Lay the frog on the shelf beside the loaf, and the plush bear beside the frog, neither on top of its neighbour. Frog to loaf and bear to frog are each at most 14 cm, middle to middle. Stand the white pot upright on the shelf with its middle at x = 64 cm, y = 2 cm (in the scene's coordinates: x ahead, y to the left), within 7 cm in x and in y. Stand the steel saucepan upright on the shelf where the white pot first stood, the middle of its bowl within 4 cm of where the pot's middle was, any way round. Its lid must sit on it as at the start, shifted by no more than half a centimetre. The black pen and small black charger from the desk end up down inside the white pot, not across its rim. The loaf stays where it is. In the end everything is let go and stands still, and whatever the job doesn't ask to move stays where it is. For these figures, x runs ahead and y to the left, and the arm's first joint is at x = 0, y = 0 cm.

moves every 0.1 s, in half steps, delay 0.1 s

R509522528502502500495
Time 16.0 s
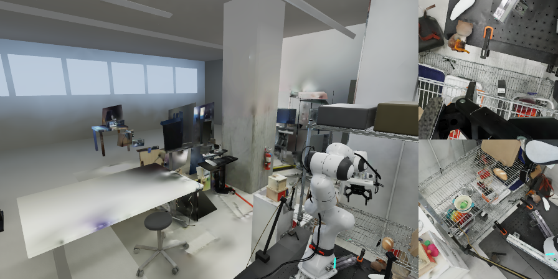C514 R742684557499598482419510557085e651592496

R516544557504504500495
R529576597506506500488
R534600627508508502492
R540614643508510504486
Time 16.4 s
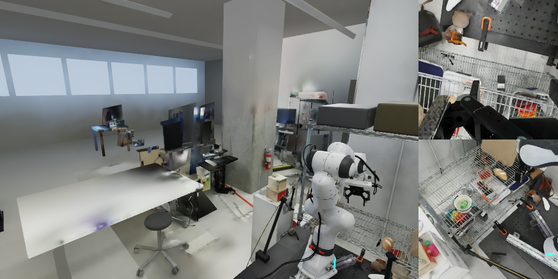C514 R746694568501599486420509559070e659590504

R546616651510512506493
R549614656510512506487
R551612658510512504493
R551612658510512504486
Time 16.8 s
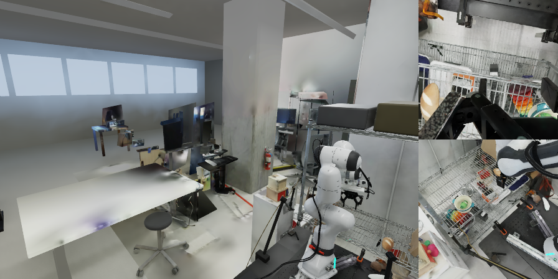C514 R751709586499600491422505562056e674590517

R551614658510512504492
R551614658510512504486
R553616660510512504493
R553616660510514504486
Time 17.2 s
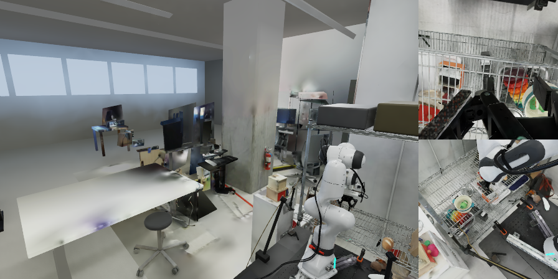C514 R757725607498600495425502566040e691596535

R551616660510514504493
R550610652510512504493
R548606643510512502500
R542590623510510502500
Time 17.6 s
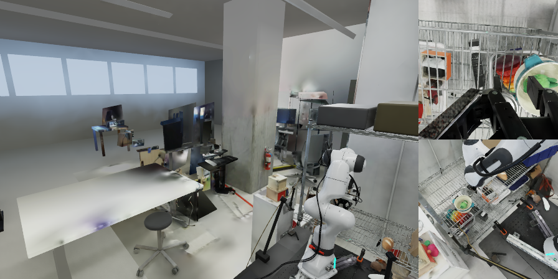C514 R763741627497600500428498569032e704607550

R537578607508508502500
R526550575506506502500
R519526549504506502500
R511508530
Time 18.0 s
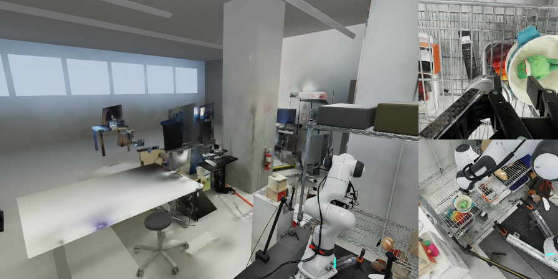C514 R767751638496600502429496571032e711617558

R505498520
R502494514
R498496510
R496498506
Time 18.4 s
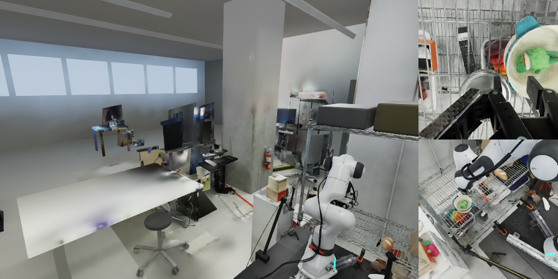C514 R768751640496600504430495572032e711619559

R496502504
hold
hold
hold
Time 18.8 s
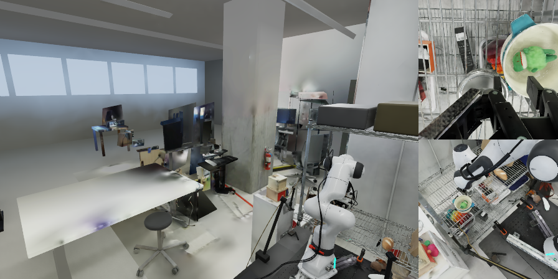C514 R768751641496600504431494572032e711619559

hold
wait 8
R498518498
R498538498
R496562498
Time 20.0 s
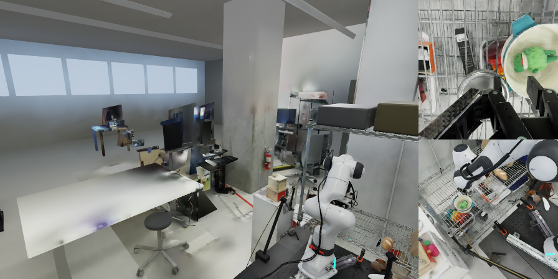C514 R767752640495600503431495572032e712620560

R498578500
R502578504
R504572506
R506554508
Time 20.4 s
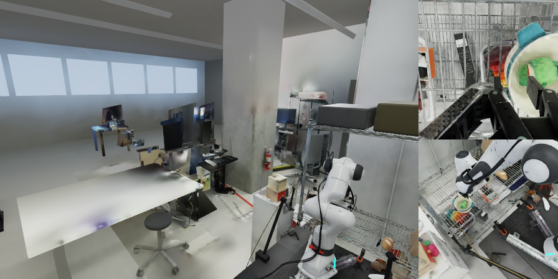C514 R766764638494600502431495572032e714625563

R508540510504498496500
R508526510504498496500
R510518510504498496500
R508512510504498496500
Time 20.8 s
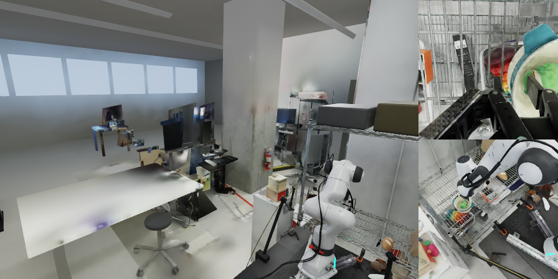C514 R766768638494600502431494573032e715627564

R508510508504498496500
R508508508504498496500
R508508508504498496500
R508506508
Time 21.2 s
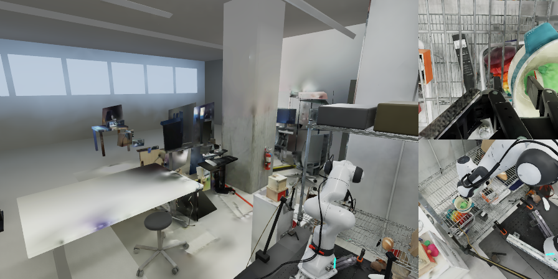C514 R766769639494600502431494573032e716628564

R506506506
R506504506502498496468
R506504506502498496468
R504504504502498496471
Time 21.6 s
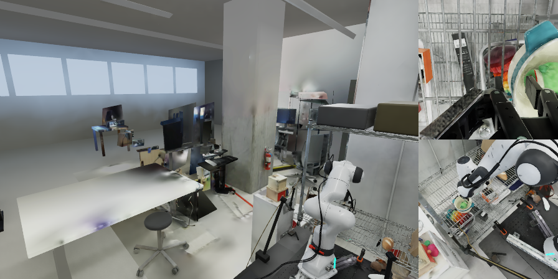C514 R766769639495600503431494573015e716629565

R504502504502498496481
R502502500500498498490
hold
hold
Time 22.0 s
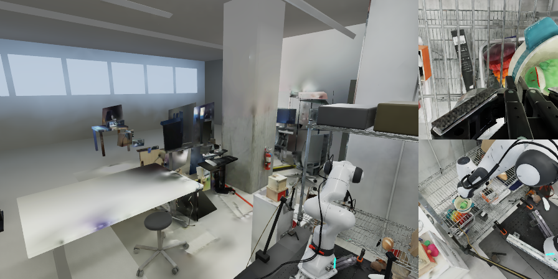C514 R767770640496600504431494572004e716629565

hold
hold
hold
hold
hold
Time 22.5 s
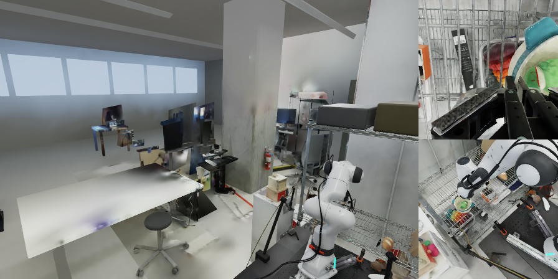C514 R767769640496600503431495572004e715628565

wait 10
R500480498
R500460498
R500434498
R496408500
R492398502
R488398500
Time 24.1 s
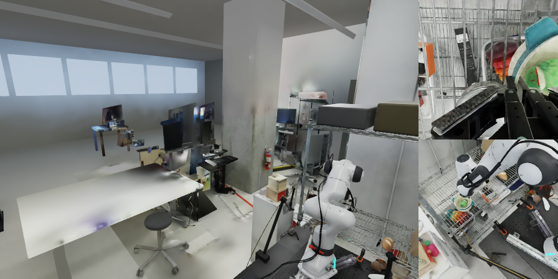C514 R769763640497600503431496572004e714626563

R484424498
R482448497
R482468497
R484478500
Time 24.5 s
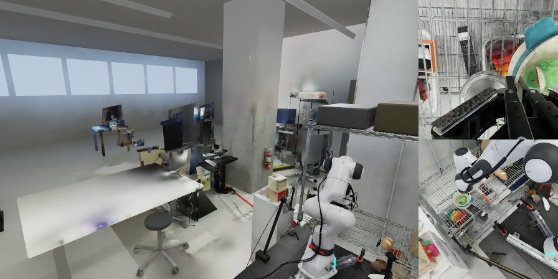C514 R769756639497600503430496572004e712621561

R486480502
R488478504
R488478504
R488482504
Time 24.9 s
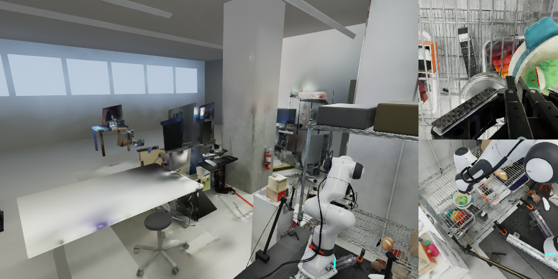C514 R768755639497600503430496571004e712620561

R492490502
R494498502
hold
R500504502
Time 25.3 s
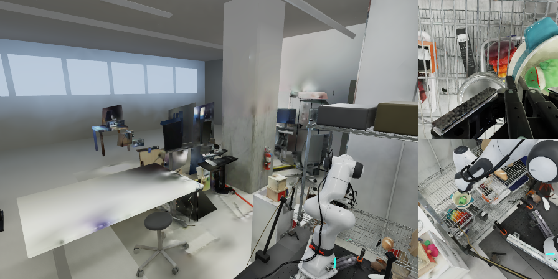C514 R767753639496600503430495571004e711619560

R500504504
R502502504
R502502504
R502502504
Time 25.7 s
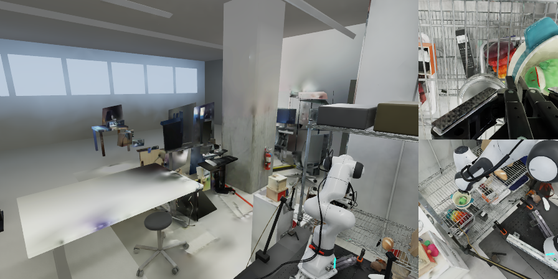C514 R767753639496600503431495572004e712619559

R502502504
R502502504
R502502504
R523502477500504500496
R541502451500510500496
R569502414500516500496
R585500386500518498496
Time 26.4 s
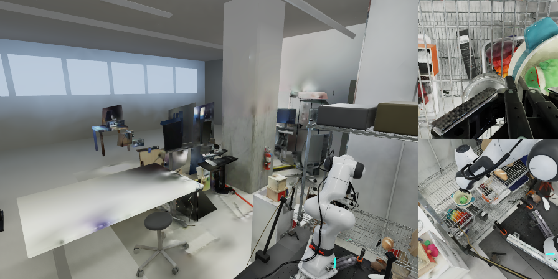C514 R773754633495600503435495576004e714619557

R592498371502520498496
R592492367502518498496
R588490367502518496496
R586488370502518496496
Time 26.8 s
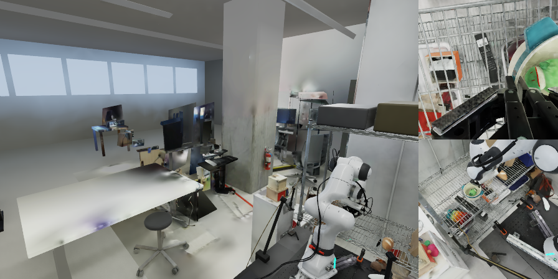C514 R786754615495600503444495583004e718618551

R573510388502516496496
R563534404502514496496
R538562441502506496496
R519584473
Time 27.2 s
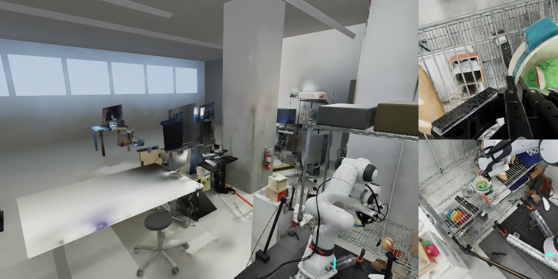C514 R797758598496600504453494588004e722619547

R506586496
R504576506
R508550508
R514524510
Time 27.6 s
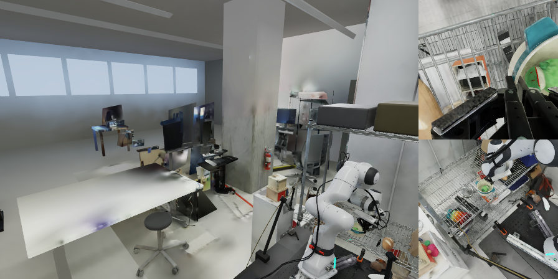C514 R796768597496600504454494588004e725623547

R516508510
R514502510502496496496
R512502508500496496526
R510502508500494498526
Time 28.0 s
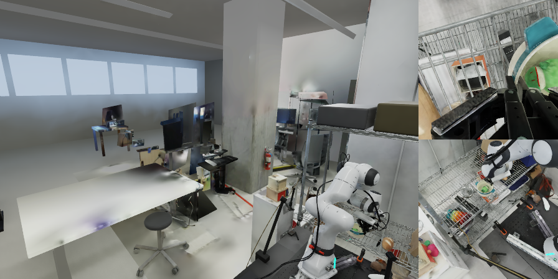C514 R797769597496600504454494588005e726624548

R508504506500496498524
R506506504500496498515
R504508500498498498507
R502506498
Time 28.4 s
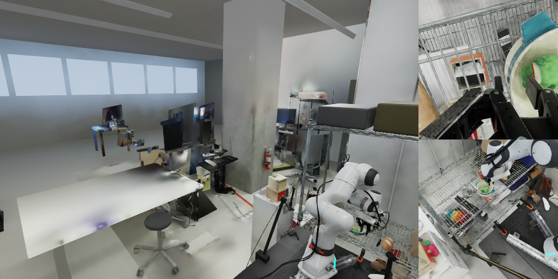C514 R797769598497600505452494587030e726625548

R502504496
hold
hold
hold
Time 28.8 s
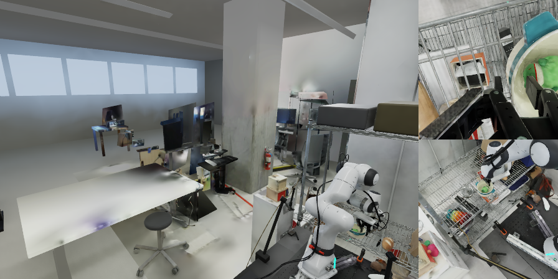C514 R798769598497600504451495587030e726625549

hold
R498472500
R498446500
R498404512
R493370520
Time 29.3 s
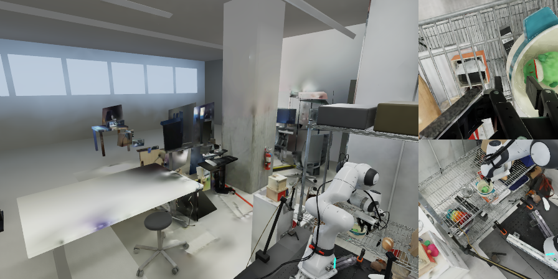C514 R799766599499600505451495587030e725623549

R490384564496498502505
R487414604494496502505
R488456636492496502510
R494490650490496502507
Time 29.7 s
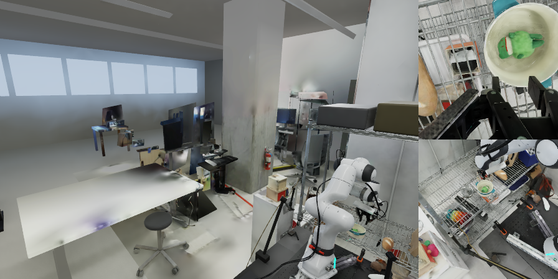C514 R798749617498600506448494585039e720621552

R508510652490496500511
R520520651490498498506
R528522639490498498507
R530520629490498498500
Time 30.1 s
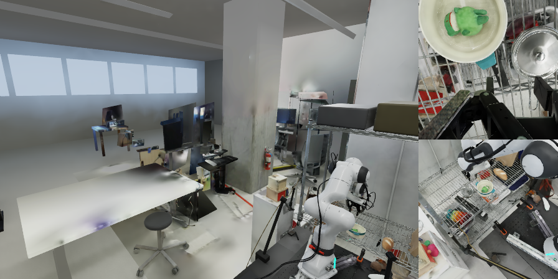C514 R796750638498600505446495584048e720630561

R531518607490500498500
R531514591490500498500
R530512555490502496500
R529510525492504496500
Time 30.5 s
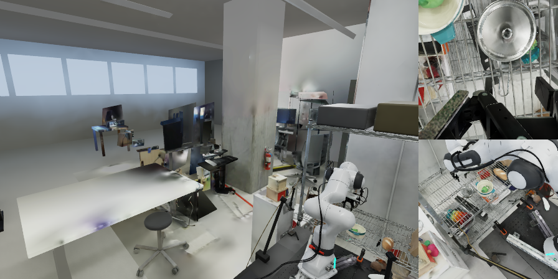C514 R797751654498600503443497582050e721642568

R526506501492504498500
R522502489494506498500
R518500485494506498500
R514498484494506498500
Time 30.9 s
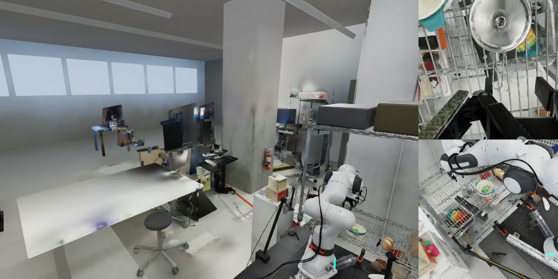C514 R799752656500600502444498583050e722648570

R510500486494504500500
R506500490
R504502494
hold
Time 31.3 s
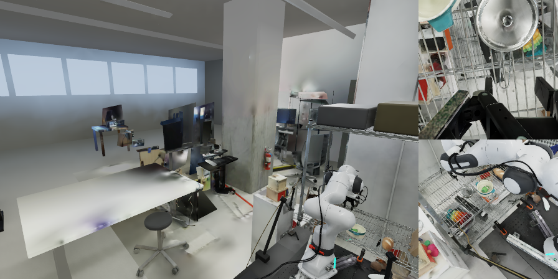C514 R801752654500600499445501584050e722649570

hold
R496500502
R494498504
R496498502
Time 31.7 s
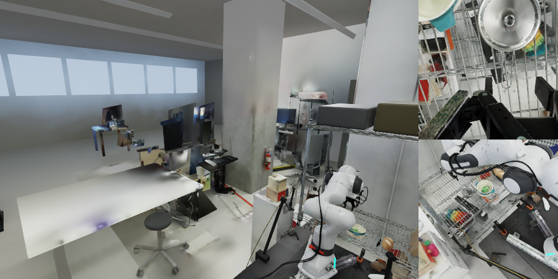C514 R801752654500600499445500584050e723650570

hold
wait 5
R500516502
R502532504
R506560506
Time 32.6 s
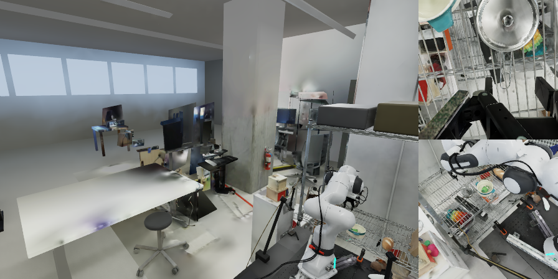C514 R800753654499600499445500584050e723651570

R510580510
R512590514
R514592516
R516580516
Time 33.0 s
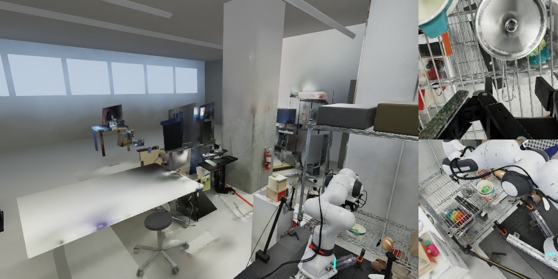C514 R800764654498600498445501584050e724658571

R516568516504500496500
R516550516506500496500
R516538516506500494500
R514526516506500494500
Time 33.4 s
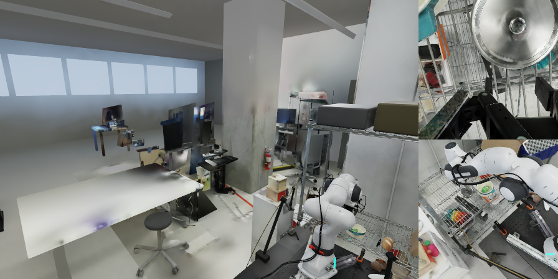C514 R800773654498600498445501584050e724665572

R512520514504500496500
R510516512
R508514512
R506512510
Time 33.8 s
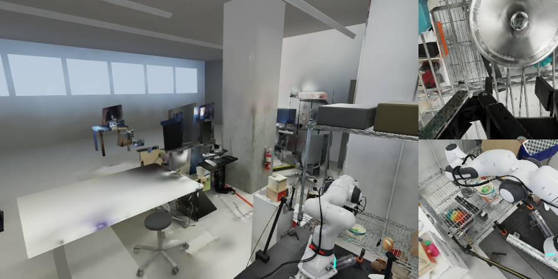C514 R801774655499600499445500584050e725668572

R506510508
R506508508
R504508508
R504508506502500498460
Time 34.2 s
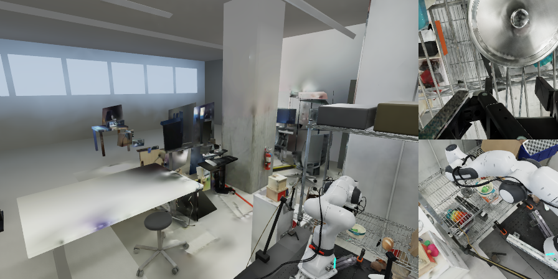C514 R801775655499600499445500584049e725669572

R502506506502500498460
R502504504502500498460
R502502504502500498462
R502500504502500498471
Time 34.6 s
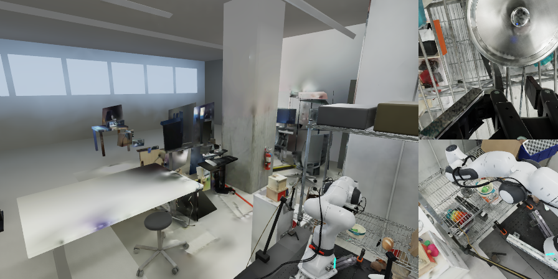C514 R801776656499600500445500584020e725670572

R500500502500500498480
R500500502500500500480
R500502500500500500480
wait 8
R500482500
R500462500
R498442500
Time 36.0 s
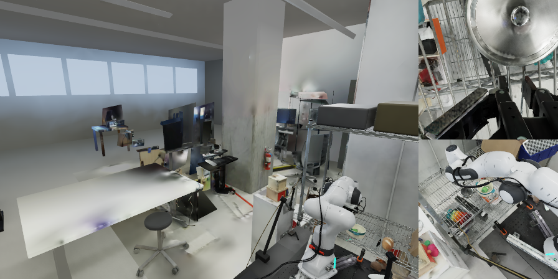C514 R802775656500600500445500584020e725670572

R498422498
R494432496
R488448490
R482468483494500504490
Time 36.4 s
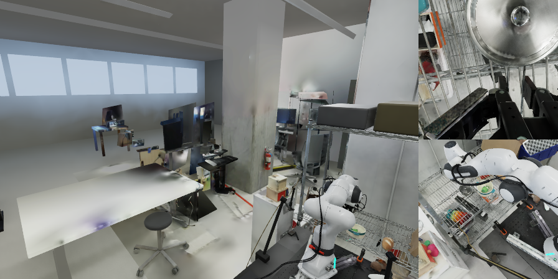C514 R804768658502600502445499584020e725667572

R481480481494500506490
R481484481494500506490
R483482481494500504490
R484482484494500504490
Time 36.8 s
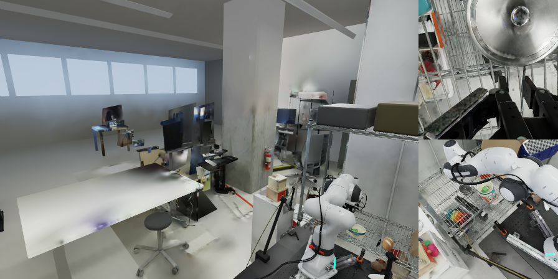C514 R803767658501600502445499584020e724665572

R486486486496500504490
R490494488
R494504492
R498508496
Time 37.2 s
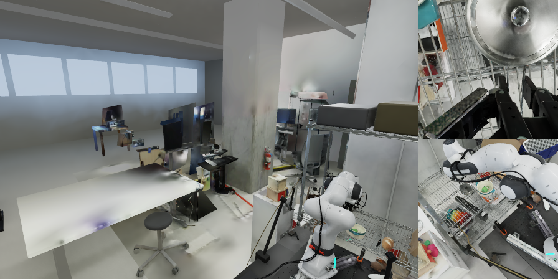C514 R801765656500600500445500584020e724661572

R502508500
R504504502
R506502504
R506502506
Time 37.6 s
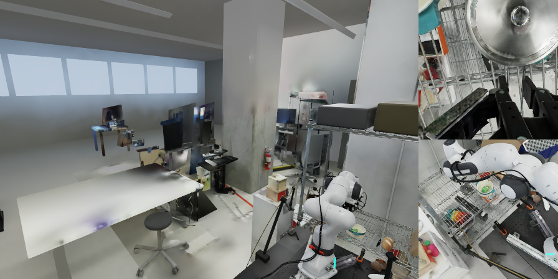C514 R801766655499600499445500584020e724661572

R506502506
R506502506
R506502506
R506502506
R506502506
R504502504
R504502504
R502504504
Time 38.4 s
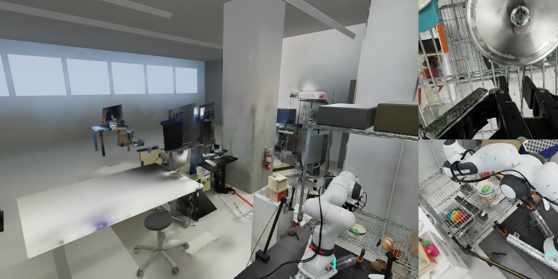C514 R801765656500600500445500584020e724661572

R502504502
R500504502
hold
hold
